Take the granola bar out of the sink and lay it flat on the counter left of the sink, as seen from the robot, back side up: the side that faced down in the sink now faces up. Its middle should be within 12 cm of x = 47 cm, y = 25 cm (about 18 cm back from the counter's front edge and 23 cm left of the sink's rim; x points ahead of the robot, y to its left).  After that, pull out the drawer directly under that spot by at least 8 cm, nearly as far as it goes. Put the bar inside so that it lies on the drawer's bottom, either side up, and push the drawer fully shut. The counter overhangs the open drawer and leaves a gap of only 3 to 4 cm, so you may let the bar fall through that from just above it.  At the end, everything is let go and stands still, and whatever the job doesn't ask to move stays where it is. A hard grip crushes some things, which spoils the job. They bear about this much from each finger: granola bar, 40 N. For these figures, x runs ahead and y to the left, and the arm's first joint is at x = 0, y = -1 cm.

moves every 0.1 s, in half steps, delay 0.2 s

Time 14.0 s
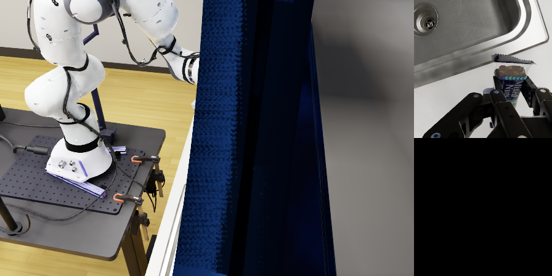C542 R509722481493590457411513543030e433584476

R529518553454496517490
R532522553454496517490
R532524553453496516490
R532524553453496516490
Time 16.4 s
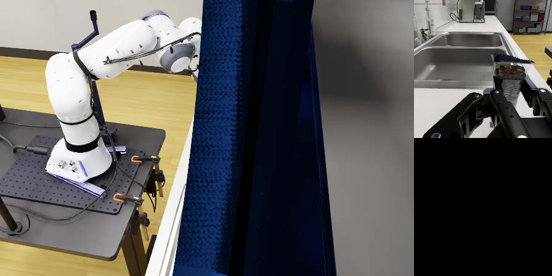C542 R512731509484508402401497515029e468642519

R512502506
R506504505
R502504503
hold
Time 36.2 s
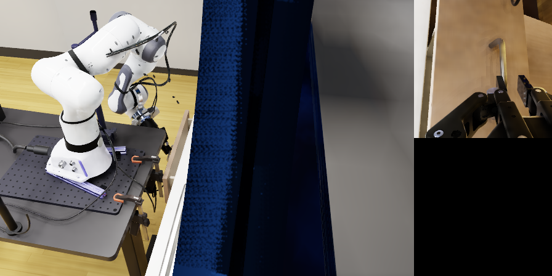C542 R459791546562539432453588508022e440653551

R487400562503500525500
R500366560505500535500
R521344549506502544500
R535336534507502549500
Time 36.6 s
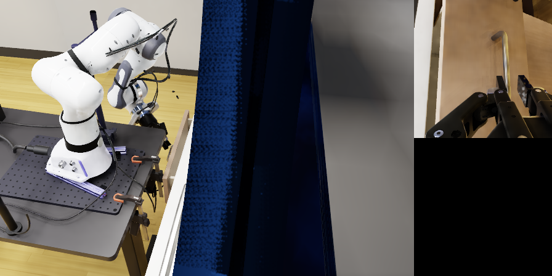C542 R457784554559545433447584509022e442646548

R548346510510500554500
R555358496513498554500
R567380471515494553500
R578398451516492552500
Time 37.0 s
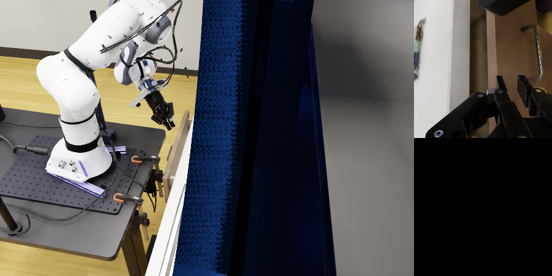C542 R465763560546561435429569514022e449625535

R574420442517492546500
R568434441517494542500
R560444449515494536500
R556454454515494533508
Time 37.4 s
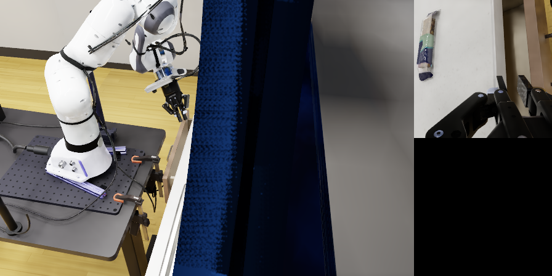C542 R480751552531575442414549517022e453609516

R557460459516494530508
R558464460517496527506
R562470460517496527511
R565476457515498526511
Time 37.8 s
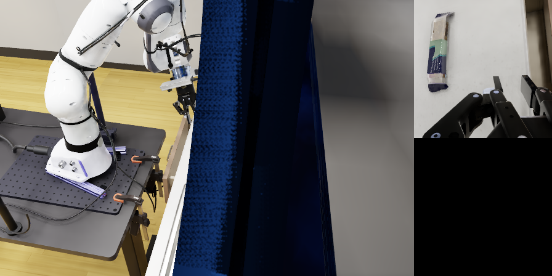C542 R490747543520583447408534518030e454602503

R565480457515498526508
R569484460517500525512
R574486463517500525512
R575486468516500523512
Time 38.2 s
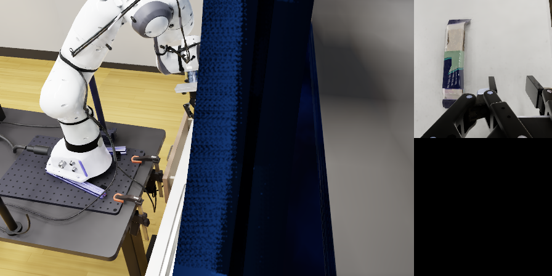C542 R499746533509588453404521520041e455600493

R559490484514500517506
R551494494513500515511
R544498501512500514511
R541502503512500514508
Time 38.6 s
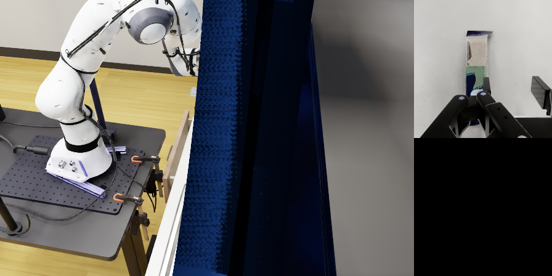C542 R508744525501590457403511522055e456601487

R539504504511502512500
R537504504508502512500
R533504506508502512500
R530504508507500510500
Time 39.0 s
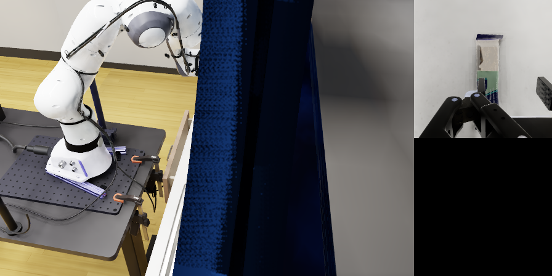C542 R512744522497591460403506522064e457601484

R527502508507500510500
R526500506506500508500
R526500506506500508500
R521498510505502507500
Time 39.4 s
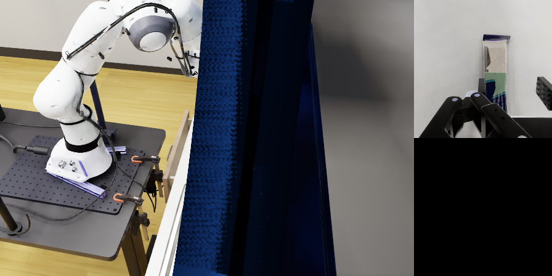C542 R515745521494592462403503522064e458603482

R518498512503502508500
R513498515502500506500
R511498516502500506500
R510498515
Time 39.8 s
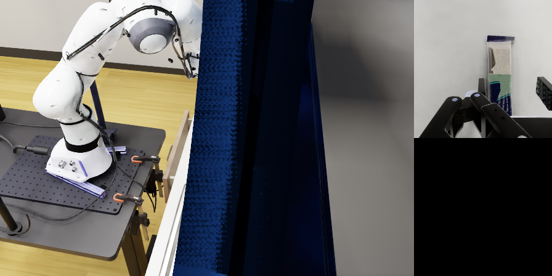C542 R516745520493593463403502523064e459603481

R510498515
R510498515
R508500512
R504500509
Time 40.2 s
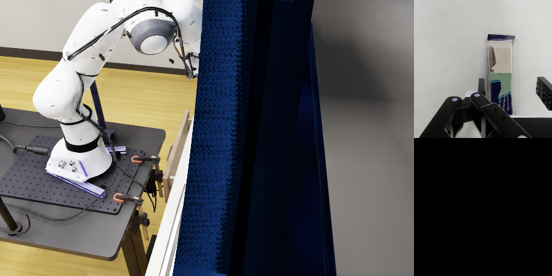C542 R517744521491593463403500523064e459604482

R501500504
hold
hold
R499498496
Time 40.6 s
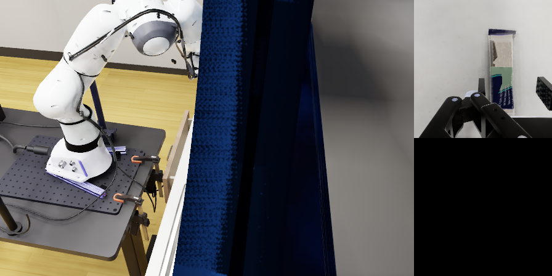C542 R517745523491593463403499523064e460605482

R499498496
R499498496
R499498496
R499498496
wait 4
R498518494
R498534489
R496546488
R494552492501496497500
R497544499502496496500
R499542506502496496500
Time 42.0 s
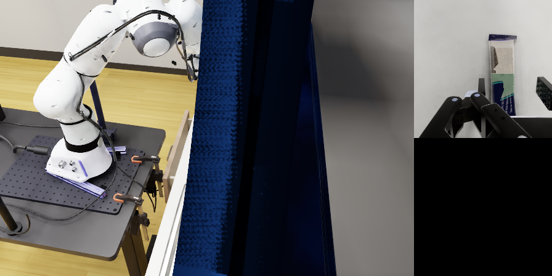C542 R517748519489592462403498524064e461606482

R501536509
R502534511501498494500
R504534512503500493500
R506536513503500493500
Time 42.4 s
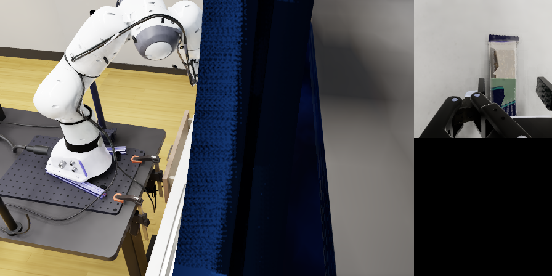C542 R516751519489592462402498522064e463608482

R506536513503502493500
R506534513
R506528513
R509522513
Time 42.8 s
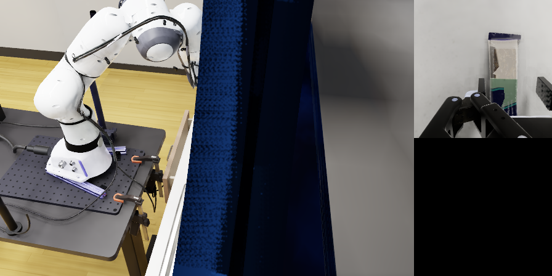C542 R516754519489592463402498522064e463609482

R509518513
R512516514501500494500
R512516514501500494500
R508514512
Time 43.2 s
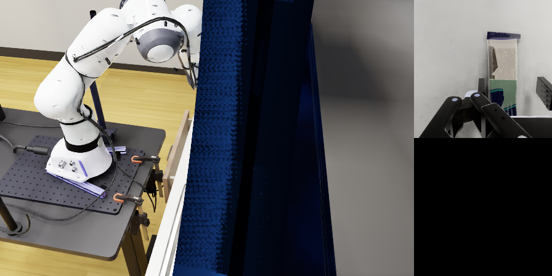C542 R516755519490592463402498522064e464610482

R506512508
R503508505
hold
hold
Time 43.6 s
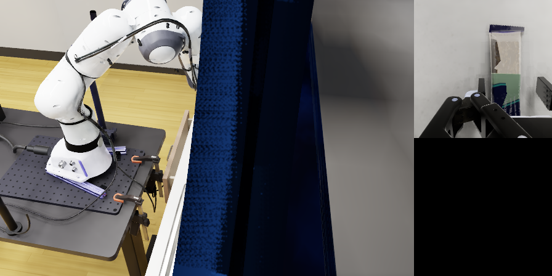C542 R517757520491593463402500522064e465611483

R501496497
R499496498
R499496498
R499496498
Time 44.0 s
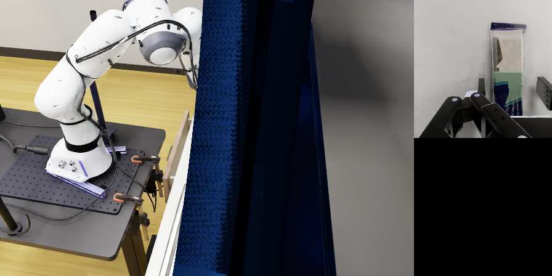C542 R517757520492593463402500522064e465612483

R499496498
R498496497
R499496498
R499496498
R498496497500500500460
R498496497500500500460
R498496497500500500460
R498496497500500500460
R498496497500500500460
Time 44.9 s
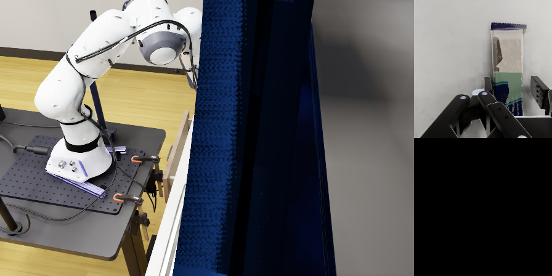C542 R517757520492593463402500522041e465612483

R498496497500500500469
R498496497500500500470
R498496497500500500470
R497498499500500500470
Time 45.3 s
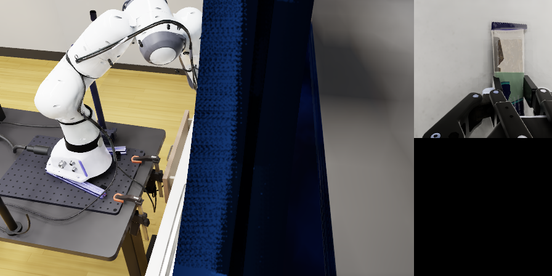C542 R517757520492593463402500522030e465612483

R496498501
R496500501
R496500501
hold
R476476519
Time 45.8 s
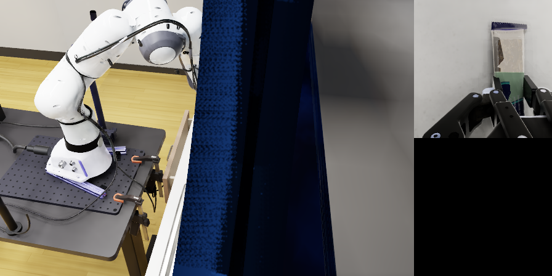C542 R517757520492593463402500522030e465611483

R453452537
R433456554500498500490
R421466562
R415482561
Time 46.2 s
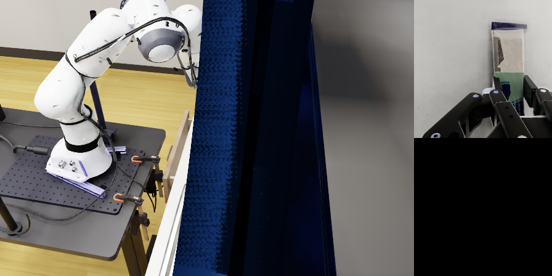C542 R513754524492593464402499521030e463609484

R434494545
R435500547
R436500551500502500490
R430500558
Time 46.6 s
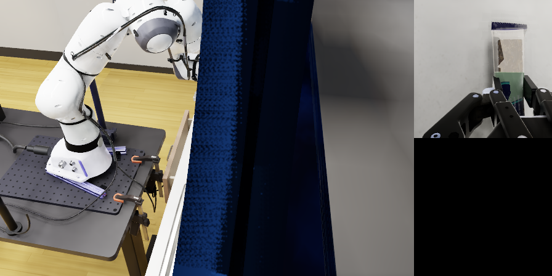C542 R502752532492593463402500519030e460606487

R445498550
R441498552501500497490
R439498556
R434498560
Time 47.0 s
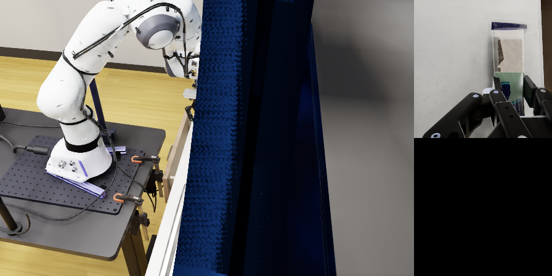C542 R492753539492593463402499518030e459605491

R444496553
R451496548
R459496543
R466496538
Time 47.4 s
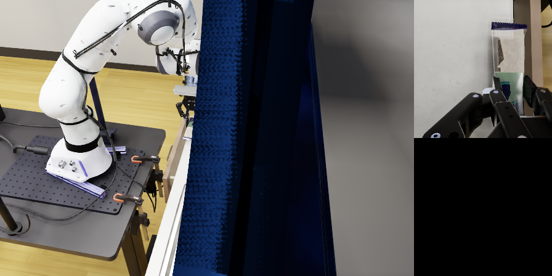C542 R483754546493593463402500517030e458605495

R471496535500502500490
R474496533
R478496528
R481498525
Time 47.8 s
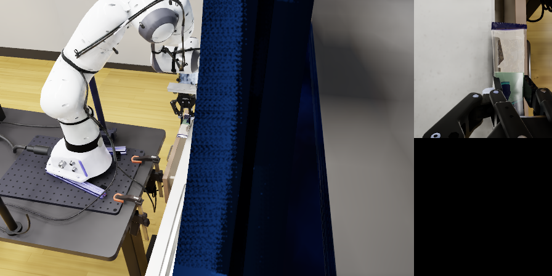C542 R478754550493593463401500517030e458604497

R483498524
R483498524
R483498524
R486498522
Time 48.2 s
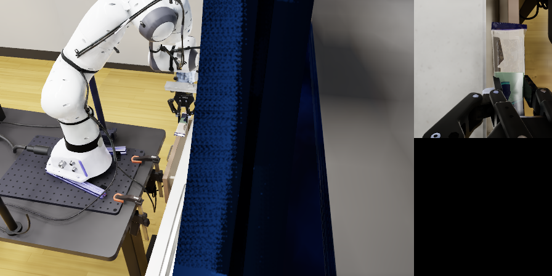C542 R475754551493593463401500517030e457604499

R489498520
R494498516
R496498515
R498498511
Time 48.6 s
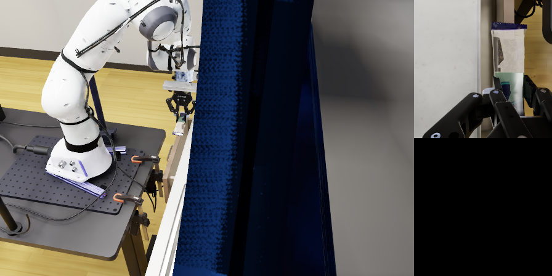C542 R474754553493593463401500517030e457604500

R501500509
R505500507
R506500505
R505500504
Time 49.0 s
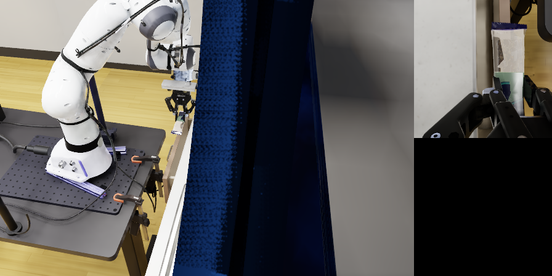C542 R473753554493593463402500518030e457604500

hold
hold
R499504498
R499504498
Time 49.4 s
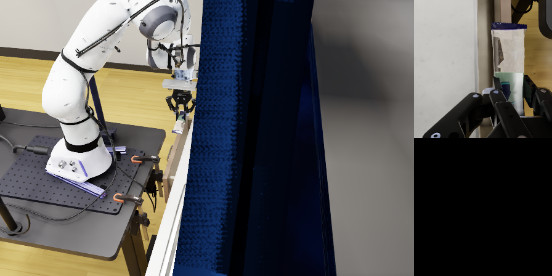C542 R474753555493593463402500518030e457604500

R499504498
R500504500
hold
hold
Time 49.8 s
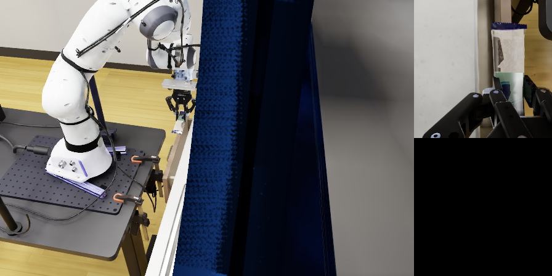C542 R474753554493593463402500518030e457605500

hold
hold
hold
hold
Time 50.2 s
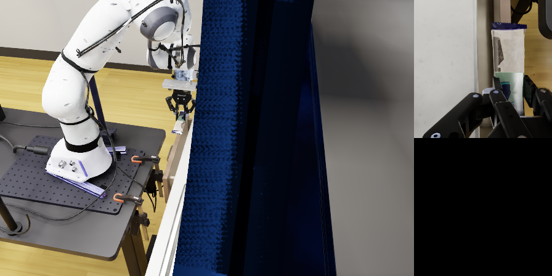C542 R473753554493593463402500519030e458605500

R506518498
R511534498
R511534498
R510542500
R508542504
R507540507
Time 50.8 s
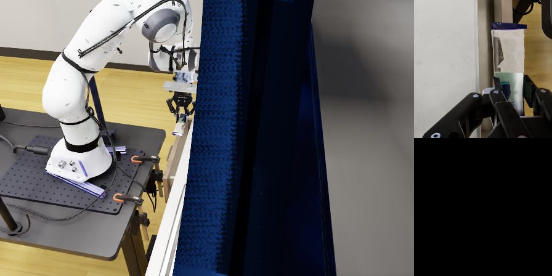C542 R474757553491592462402499519030e459607501

R506532508505498497490
R507528510505498497490
R507526510505498494490
R506526508505498494490
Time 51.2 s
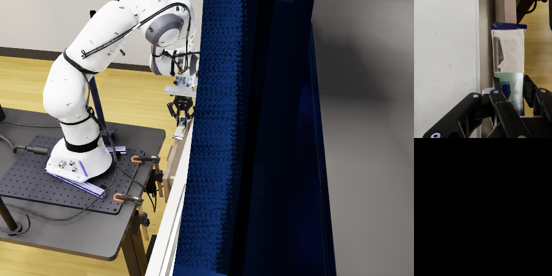C542 R474761553491592461402498518030e461611502

R506528508504500495490
R504528509505500497490
R504524509505500497490
R504518509505500497490
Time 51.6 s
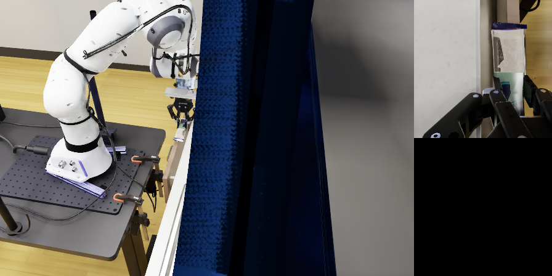C542 R474764553492592461402498518030e462612503

R506514508505500497490
R506510508505500494490
R506508508505500494490
R505508507505500494490
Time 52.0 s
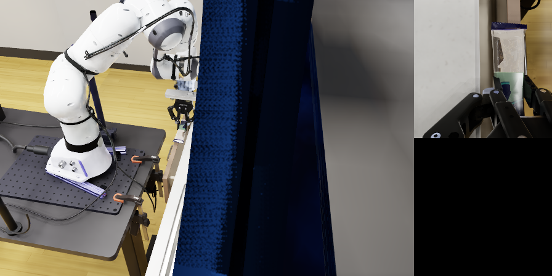C542 R474765553491592461402498518030e463614504

R501506504
R498504501
hold
R496498498
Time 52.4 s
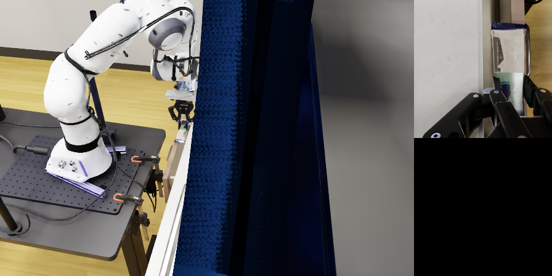C542 R475766555493593463402500518030e463614504

R495498496
R498498497
R499496496
R501496497
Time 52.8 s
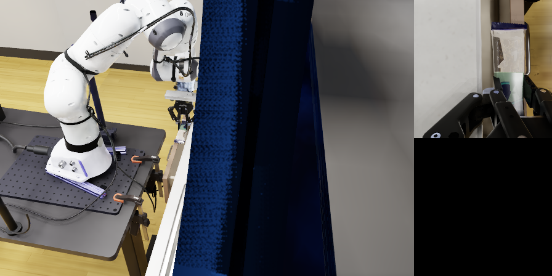C542 R475767555493593463402500518030e463614504

R502496499
R502496499
R502496499500500500514
R502496499500500500510
R502496499500500500510
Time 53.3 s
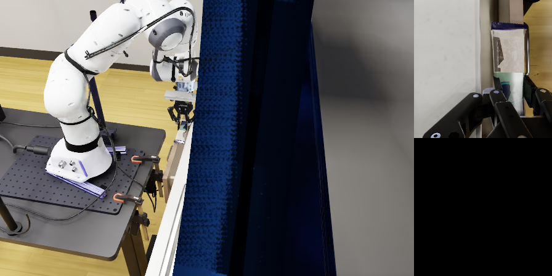C542 R475767554493593463402500518030e463614504

R502496499
R502496499
R501496497
hold
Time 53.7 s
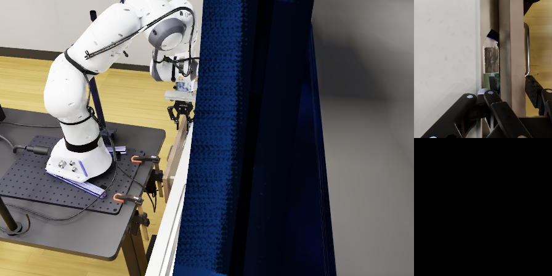C542 R475766554494593463402500518040e463614504

hold
hold
hold
hold
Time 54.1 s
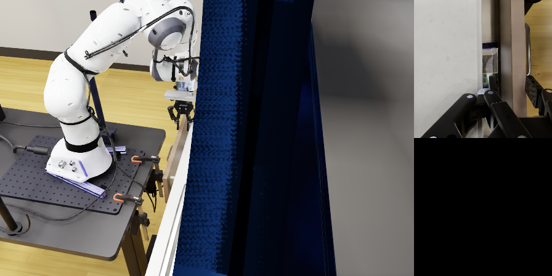C542 R475766554494593463402500518040e463614504

R488484508495500489500
R480466516489500476500
R471468525483500465500
R467472530481500458500
